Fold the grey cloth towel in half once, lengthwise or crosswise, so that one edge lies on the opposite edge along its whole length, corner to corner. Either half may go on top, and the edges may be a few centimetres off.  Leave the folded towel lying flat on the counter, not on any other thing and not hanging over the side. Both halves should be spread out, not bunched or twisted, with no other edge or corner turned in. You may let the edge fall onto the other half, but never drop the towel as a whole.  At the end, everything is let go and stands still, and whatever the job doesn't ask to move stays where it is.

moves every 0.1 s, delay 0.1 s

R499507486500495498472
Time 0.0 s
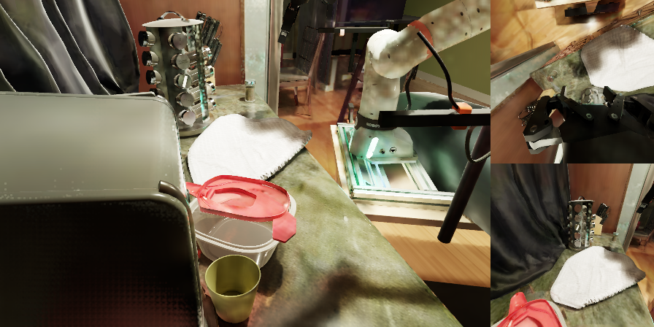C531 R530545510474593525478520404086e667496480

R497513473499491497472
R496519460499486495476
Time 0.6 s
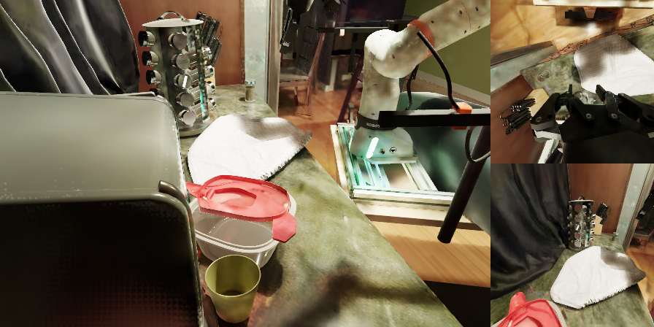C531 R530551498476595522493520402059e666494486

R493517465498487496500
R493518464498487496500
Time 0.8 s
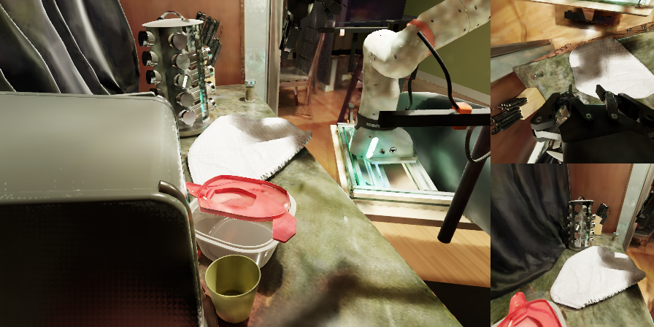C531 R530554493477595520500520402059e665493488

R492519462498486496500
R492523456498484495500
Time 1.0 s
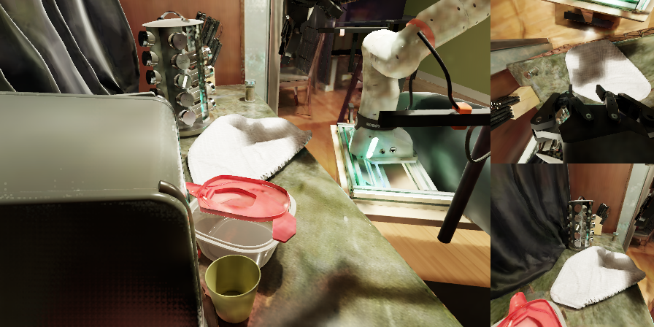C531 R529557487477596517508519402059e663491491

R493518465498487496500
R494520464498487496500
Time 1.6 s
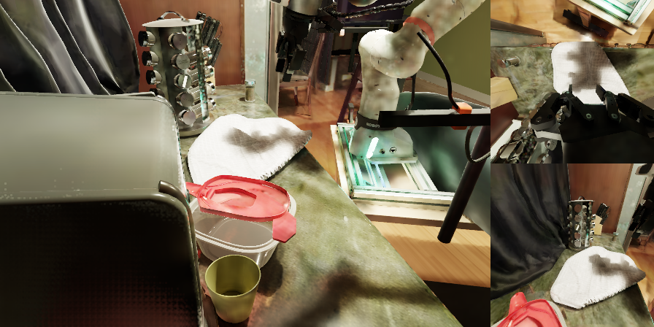C531 R528565473480597513527518405059e656485495

R493520461498486495500
R492522455497484494500
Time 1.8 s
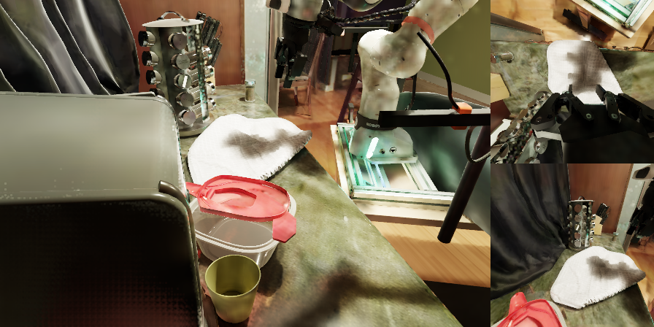C531 R527569467482598511534517408059e652482496

R493516462498488495500
R492517461498487495500
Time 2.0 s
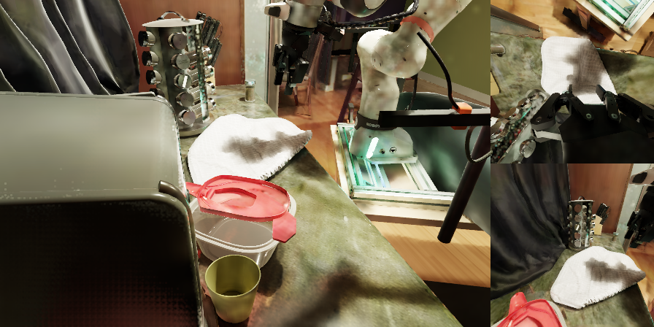C531 R527573463484598510540516410059e648480496

R491518458497486495500
R491522453497484494500
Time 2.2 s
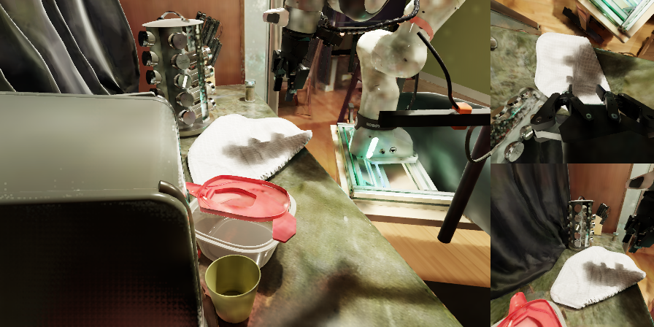C531 R526575459484598509545515412059e644478496

R492517462497488495500
R492519461498488494500
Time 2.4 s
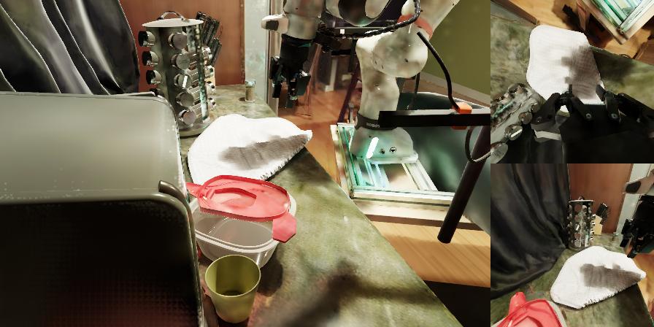C531 R526578454486599507551513415059e640476495

R491521459497486494500
R491524453497484494500
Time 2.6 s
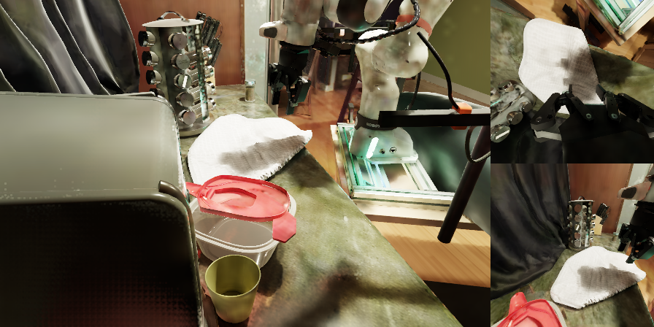C531 R526581450488599506556512418059e635474495

R492519461497488495500
R493522461497488494500
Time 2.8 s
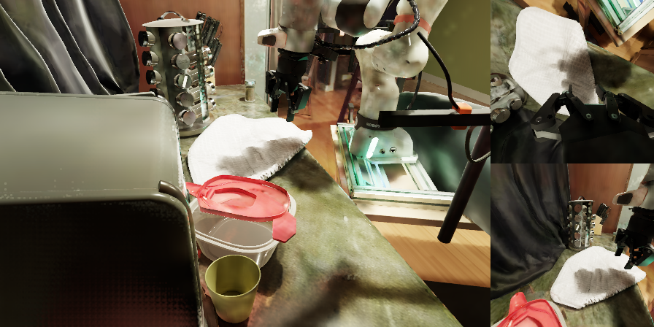C531 R525584445490599505562510422059e629473493

R492524459497487494500
R492526457497485494500
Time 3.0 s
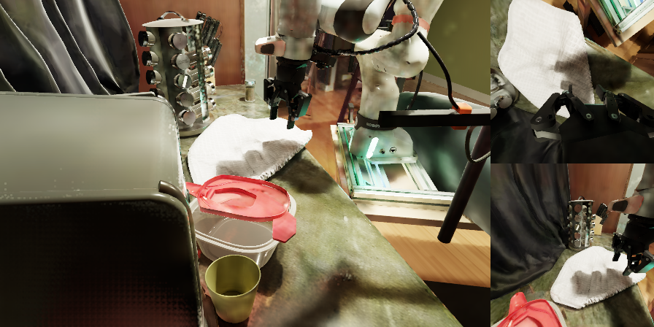C531 R525588441492600504566509426059e623471492

R493521462497488495500
R493520466498489495500
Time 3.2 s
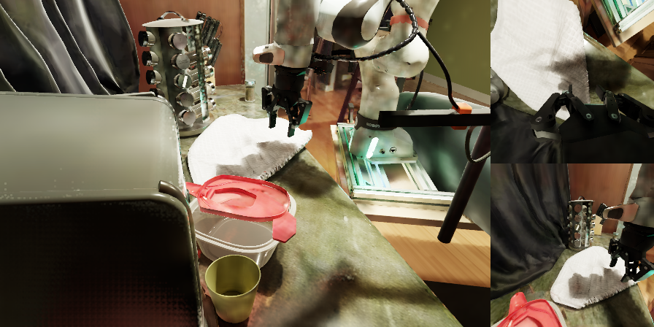C531 R524592435494600503572506431059e616470490

R492518471498490496500
R492516474498491496500
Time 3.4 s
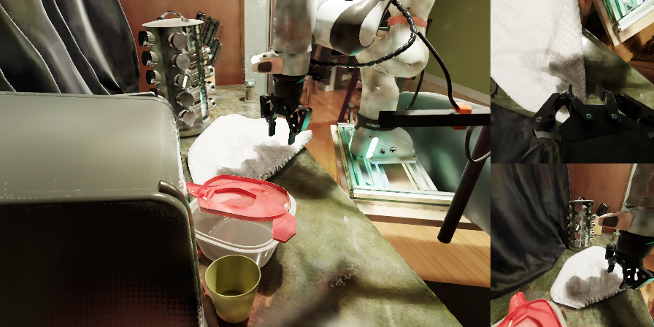C531 R524594432496600502574504433059e613470489

R493514477498492497500
R493512480499493498500
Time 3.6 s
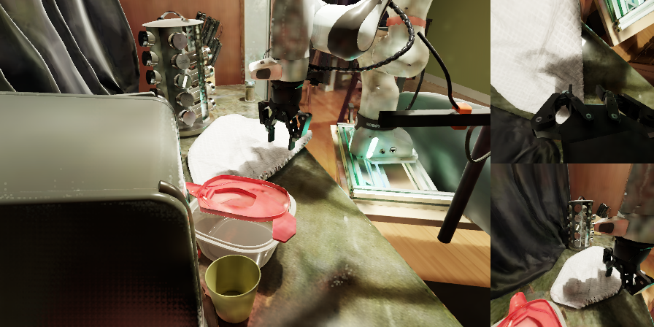C531 R524597430498600501577503436059e609470488

R493509482499494499500
R494507484499494499500
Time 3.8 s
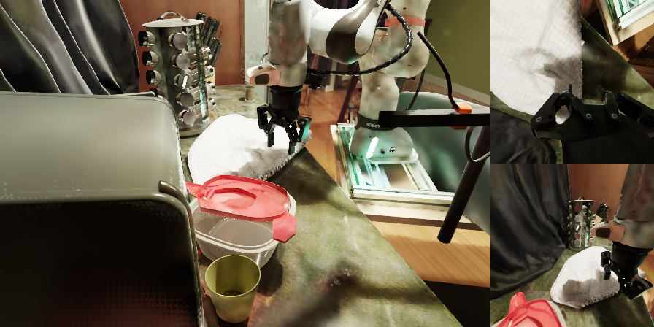C531 R524599428499600501578501438059e606470487

R494506486499494499500
R493506487499494500500
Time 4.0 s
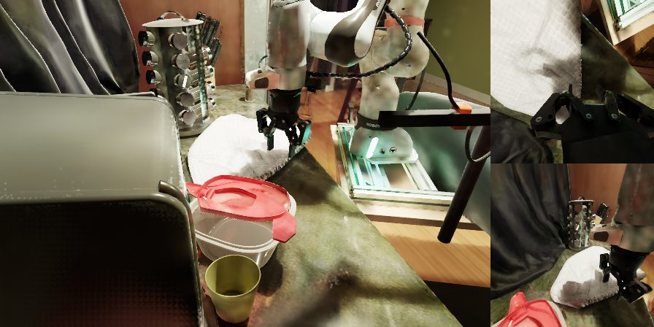C531 R524600427500600501580500440059e604471486

R493506487499495500500
R494504488499496500500
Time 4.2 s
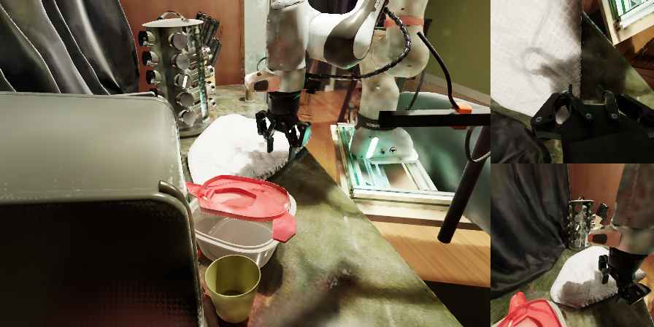C531 R524601426500600500581500441059e602471486

R494502490500497500500
R494500492
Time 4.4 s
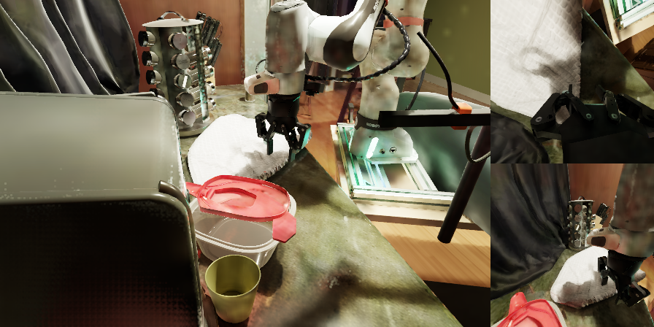C531 R524602425501600500581500441059e602471485

R494499493
R495498494
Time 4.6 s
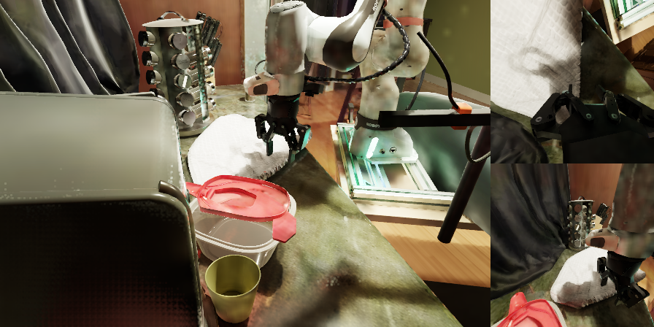C531 R523602425501600501581500442059e601471485

R495498494
R496499495
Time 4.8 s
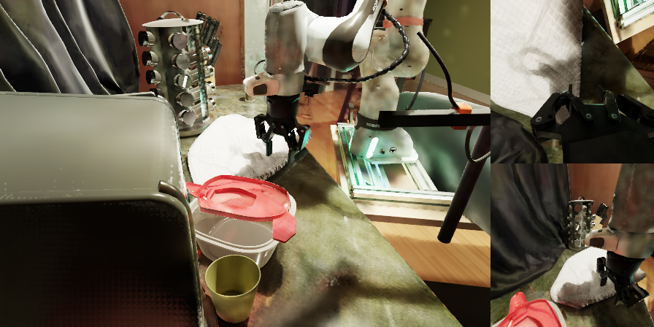C531 R523601424500600501582500442059e601471485

R497500497
hold
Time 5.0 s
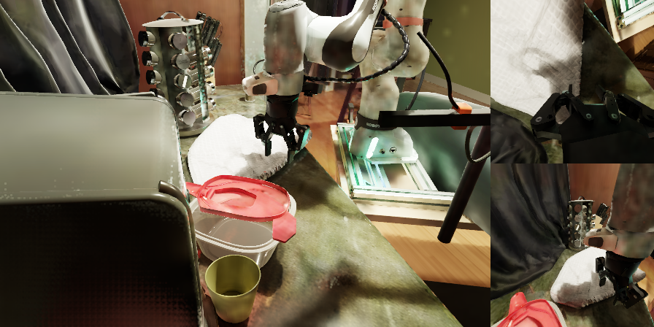C531 R522601424500600500582500443059e600471485

hold
hold
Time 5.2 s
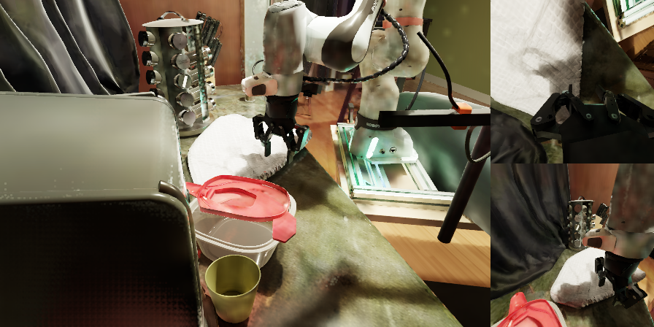C531 R522602423500600500582500443059e600471485

hold
hold
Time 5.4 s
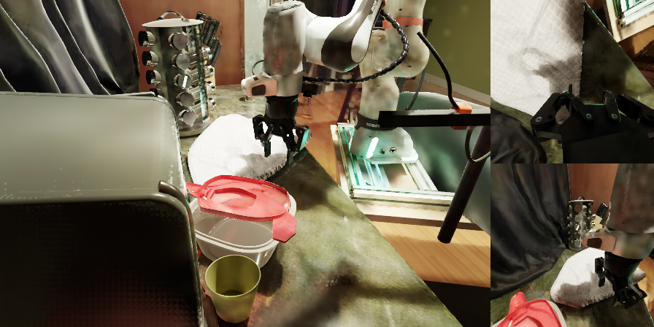C531 R522602423500600500582500443059e600471485

hold
R499501500
R497504499
R496506498
R494508497
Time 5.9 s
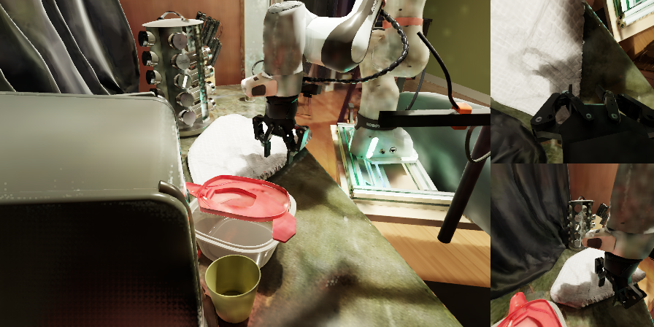C531 R522602423500600501583500444059e599471484

R493509496
R492510496
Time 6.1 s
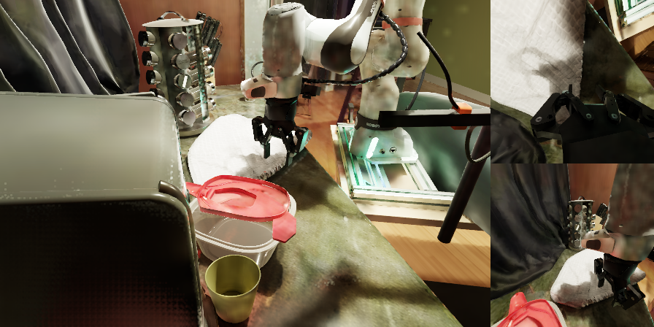C531 R521603423500600501583500444059e598471484

R492509496
R494510498
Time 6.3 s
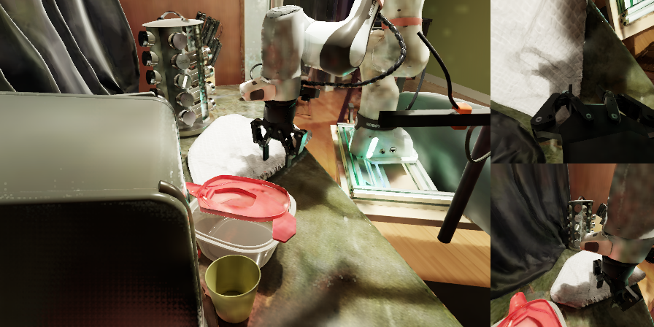C531 R521604422500600501583500444059e596472484

R495510499
R496509501
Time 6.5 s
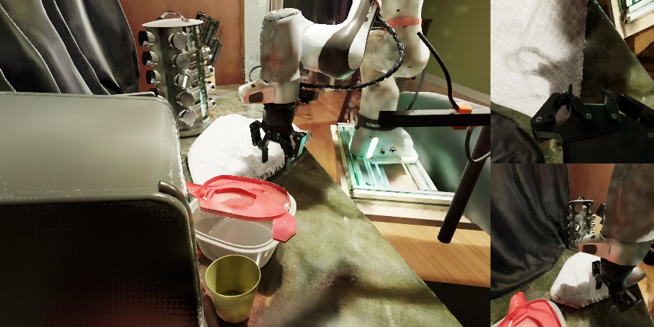C531 R520606422500600501583500444059e594472483

R496509501
R496509502
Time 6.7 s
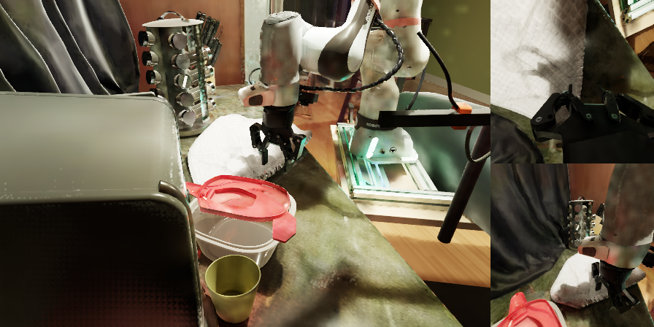C531 R520607421501600501583500444059e593472483

R496507502
R497508502
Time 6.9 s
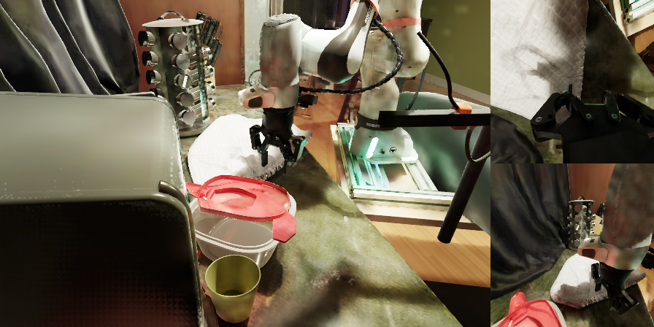C531 R520608421501600501583500444059e592473483

R497509502
R497508502
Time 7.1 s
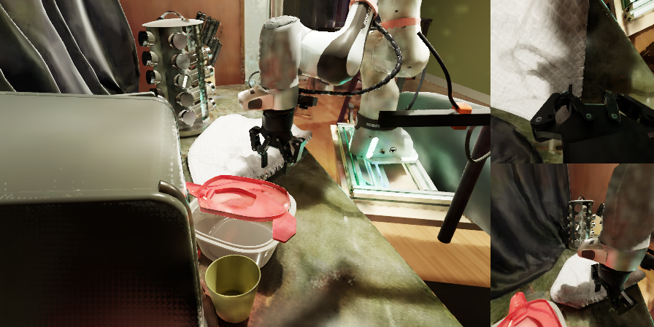C531 R520609421501600501583500444059e592473482

R497509503
R497510503
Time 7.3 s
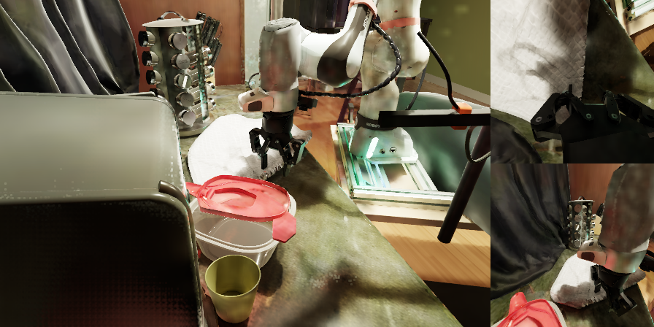C531 R520610421501600501583500444059e590473482

R497509503
R498510503
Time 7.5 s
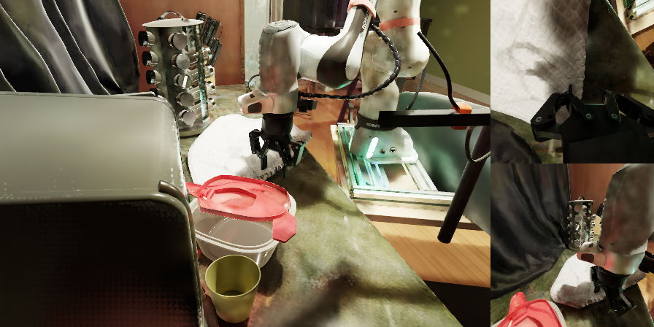C531 R520611421500600501583500444059e590473482

R498512503
R499512504
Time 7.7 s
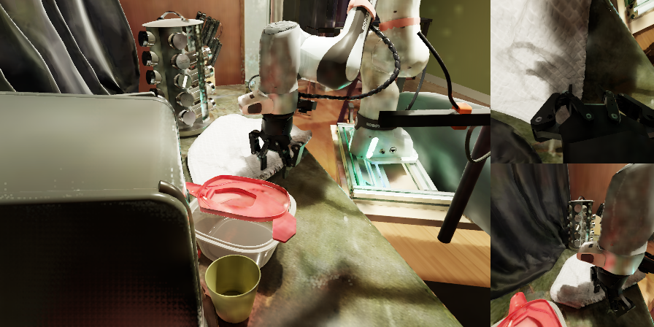C531 R520611421500600501583501444059e590473482

R500514504
R500500500500500500500
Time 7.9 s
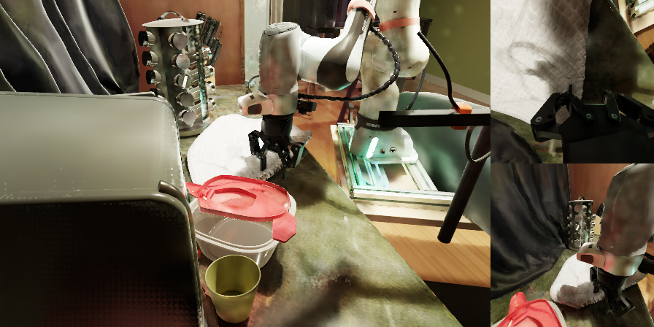C531 R519611421500600501583501444059e589473482

R500500500
hold
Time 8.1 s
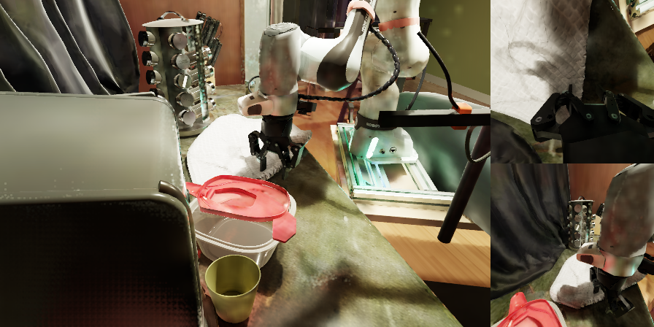C531 R519611421499600501583501444059e589473482

hold
hold
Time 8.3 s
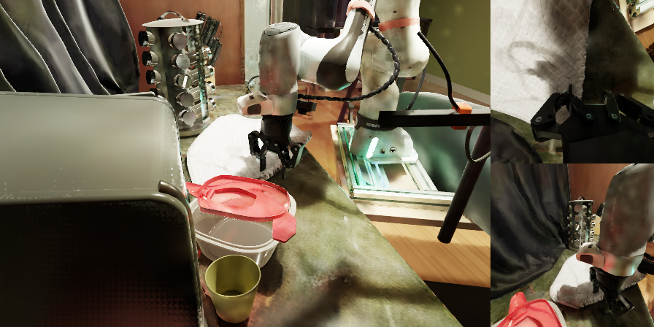C531 R519611421499600501583501444059e589473482

R501501501500500500460
R501501501500500500460
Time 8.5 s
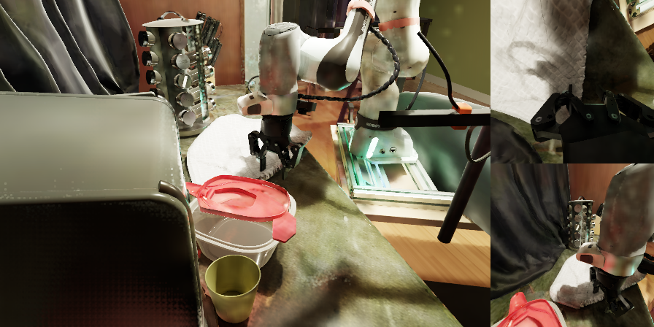C531 R519611421499600501583501444056e589473482

R501501501500500500460
R503503502500500499460
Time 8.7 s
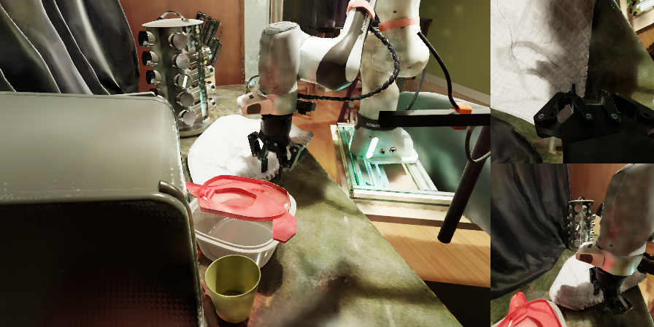C531 R518611420499600500583501444036e589473482

R504504503501500499464
R505504504501500499474
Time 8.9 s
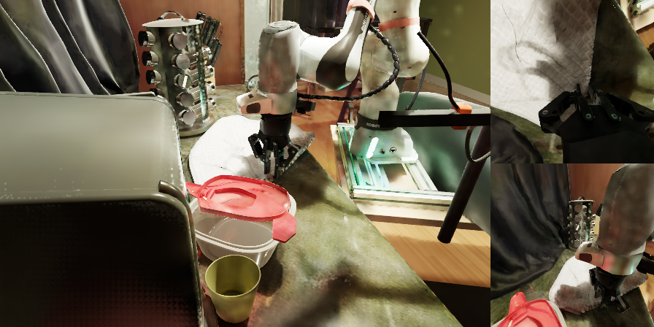C531 R519610420499600500583501445013e589473482

R504504505501501499484
R503504506501501499490
